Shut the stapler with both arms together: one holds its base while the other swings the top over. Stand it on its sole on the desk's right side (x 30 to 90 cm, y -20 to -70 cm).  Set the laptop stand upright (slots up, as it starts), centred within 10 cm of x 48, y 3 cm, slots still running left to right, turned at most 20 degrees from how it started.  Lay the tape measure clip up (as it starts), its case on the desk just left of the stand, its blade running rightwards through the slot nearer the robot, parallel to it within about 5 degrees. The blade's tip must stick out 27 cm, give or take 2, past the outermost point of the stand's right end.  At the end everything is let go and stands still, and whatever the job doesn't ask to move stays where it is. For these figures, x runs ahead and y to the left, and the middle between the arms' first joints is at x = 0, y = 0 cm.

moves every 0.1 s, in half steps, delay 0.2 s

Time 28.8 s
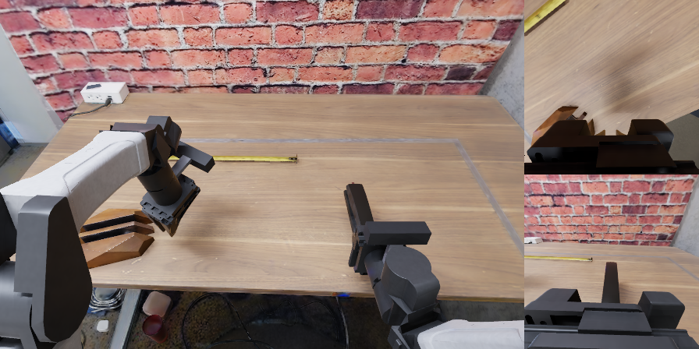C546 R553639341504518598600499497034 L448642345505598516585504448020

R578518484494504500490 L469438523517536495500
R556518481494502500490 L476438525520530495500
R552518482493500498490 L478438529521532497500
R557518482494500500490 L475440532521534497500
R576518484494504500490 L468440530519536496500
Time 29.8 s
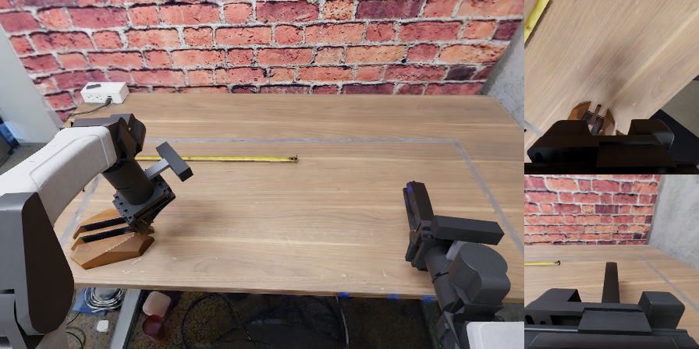C546 R583639341518517597598499482034 L434639344510599512563503422020

R551516502494500500490 L471464530514530498500
R558514506496502501490 L466466531514532498500
R575516507496506501490 L458468531516536499500
R555516503494502503490 L468466530516530499500
R541526503494498503490 L459472532516532499500
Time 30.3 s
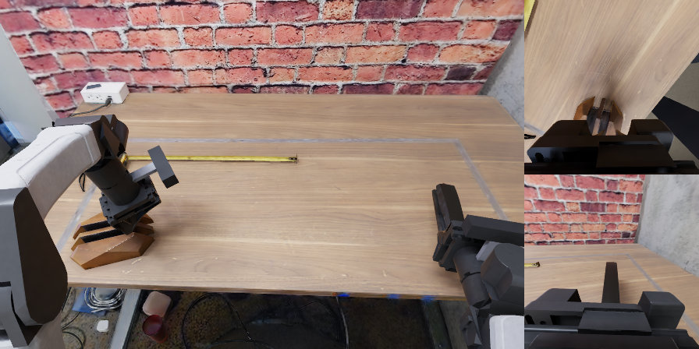C546 R599640341526518595596498474034 L426640345511599509550503413020

R528536504494496503490 L454478532516532499500
R527544502494496503490 L448484532516530499500
R524540499496496501490 L452480531516528499500
R518536502496496501490 L475470532517522498500
R513536502497494503490 L493460534519516496500
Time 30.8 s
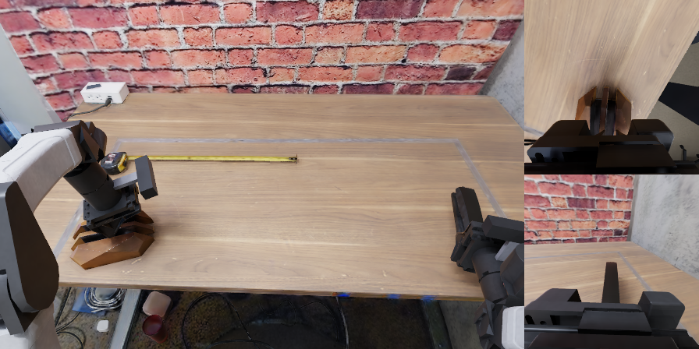C546 R608645342529519594596498471034 L415644345512599506536501407020

R506536500497494503490 L499460531517510498500
R504536499496494504490 L502460531517506498500
R503534497494494503490 L502460528516504496500
R504530499496496501490 L502460528516504496500
R504528499 L501466521514502498500
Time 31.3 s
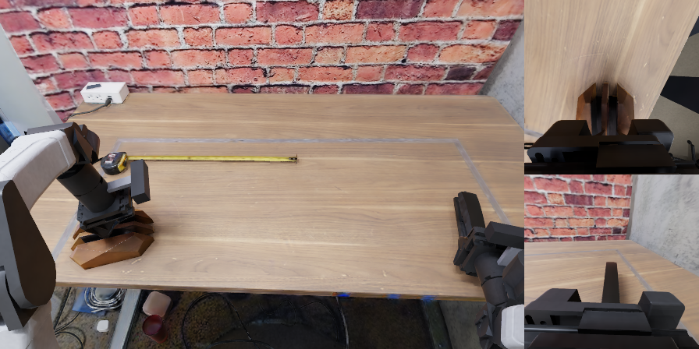C546 R610649342528519594596498471034 L414644347512599507531503405020

R504530499497496503490 L501478510509500497500
R503526497496496504490 L501482504
R502522496496496504490 L500482506
R497516497497496503490 L498482504
R496516496497496503490 L499484501
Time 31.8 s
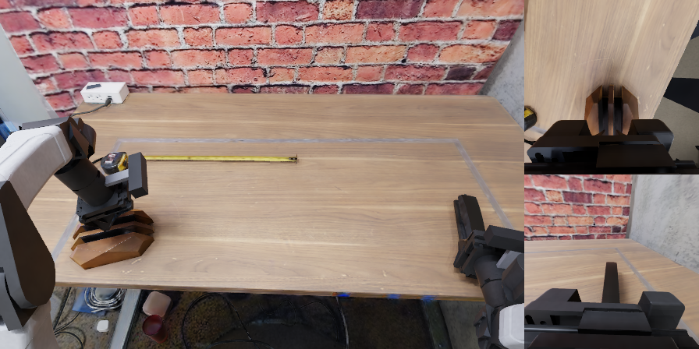C546 R612651342529518594596498471034 L415642349514598511530506405020

R496516496494496503490 L500488500
R496518496494496503490 L500490500
R496516496494496503490 L499494499
R497512497
R499506499
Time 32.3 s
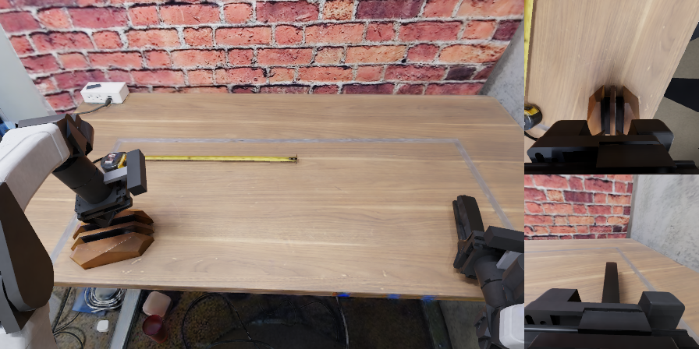C546 R611652342527519594596498473034 L414640350514598513530508405020

hold
hold
hold
hold
R500500500500500500525 L494518497496502501500
